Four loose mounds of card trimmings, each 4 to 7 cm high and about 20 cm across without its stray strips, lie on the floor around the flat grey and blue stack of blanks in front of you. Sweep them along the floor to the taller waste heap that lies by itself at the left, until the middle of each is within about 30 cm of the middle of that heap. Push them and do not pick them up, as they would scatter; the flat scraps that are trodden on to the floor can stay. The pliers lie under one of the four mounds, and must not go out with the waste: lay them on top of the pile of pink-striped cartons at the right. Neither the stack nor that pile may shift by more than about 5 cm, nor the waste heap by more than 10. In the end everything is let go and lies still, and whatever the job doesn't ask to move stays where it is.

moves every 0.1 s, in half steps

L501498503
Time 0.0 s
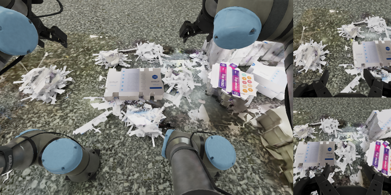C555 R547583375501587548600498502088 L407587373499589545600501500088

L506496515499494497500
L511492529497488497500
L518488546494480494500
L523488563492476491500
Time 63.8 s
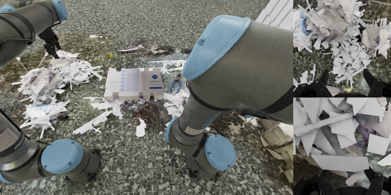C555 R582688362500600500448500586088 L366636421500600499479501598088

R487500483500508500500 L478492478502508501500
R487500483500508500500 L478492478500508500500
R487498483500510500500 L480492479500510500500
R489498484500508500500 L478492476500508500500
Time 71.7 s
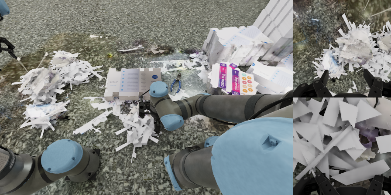C555 R512688334500600500497500600088 L327620381500600500532500595088

R466500499
R466500499
R466500499
R469502498
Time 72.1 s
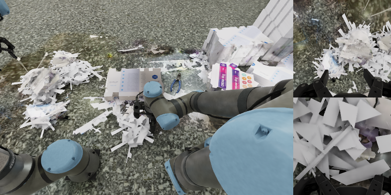C555 R505688334500600500497500600088 L327620381500600500532500595088

R469500498
R469500498
R466500499
R469502498
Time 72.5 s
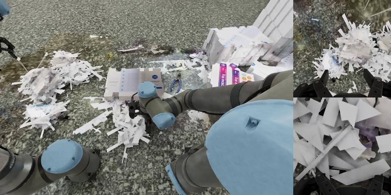C555 R500688334500600500497500600088 L327620381500600500532500595088

R466500499
R467500498
R467500498
R469502498500502500500
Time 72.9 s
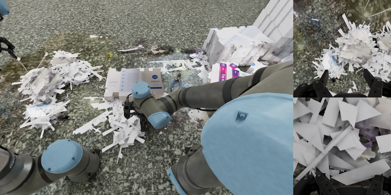C555 R494688333500600500497500600088 L327620381500600500532500595088

R469500498
R470500496500504500500
R468500496500504500500
R468502494500506500500
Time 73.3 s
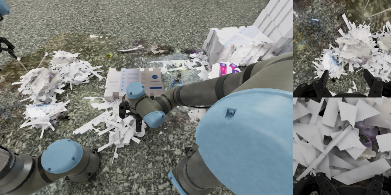C555 R488688333500600500500500600088 L327620381500600500532500595088

R468502494500506500500
R469500492500508500500
R468500494500508500500
R468500494498506499500
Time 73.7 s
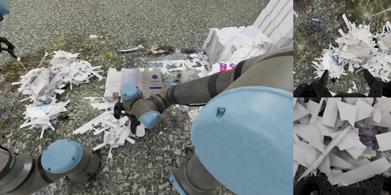C555 R482688332500600500505500600088 L327620381500600500532500595088

R470502494498506499500
R469502492500508500500
R470502490501510498500
R469500492500510500500
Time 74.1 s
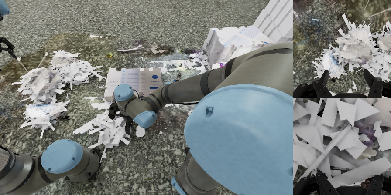C555 R476688331500600500510500600088 L327620381500600500532500595088

R469500492500512500500
R469500492500512500500
R466500493500512500500
R471502492498510499500
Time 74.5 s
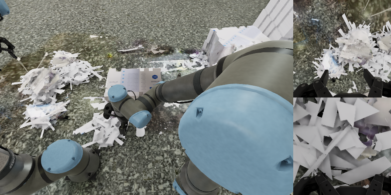C555 R470688329500600500517500599088 L327620381500600500532500595088

R475502492498510499500
R475502494501510498500
R472500495501512498500
R468502496500512500500
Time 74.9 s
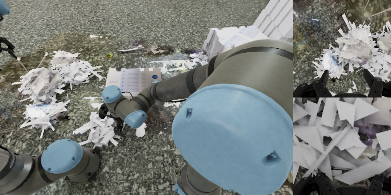C555 R465688328500600500524500597088 L327620381500600500532500595088

R468500496500512500500
R468502496500512500500
R468500496500512500500
R470502496498512499500
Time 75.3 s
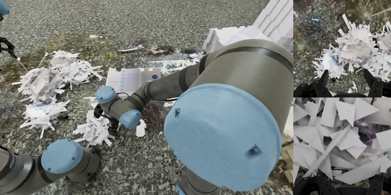C555 R459688328500600500532500595088 L327620381500600500532500595088

R476502496498508499500
R475502498500508500500
R473502499500510500500
R468500500500512500500
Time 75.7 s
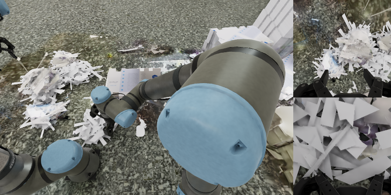C555 R454688327500600500537500593088 L327620381500600500532500595088

R468500500500512500500
R469502498500512500500
R468502500500512500500
R468502500499512497500
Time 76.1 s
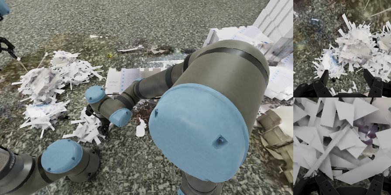C555 R448688328500600500544500590088 L327620381500600500532500595088

R477502501499510497500
R476502503500510500500
R475502504500510500500
R467500504500512500500
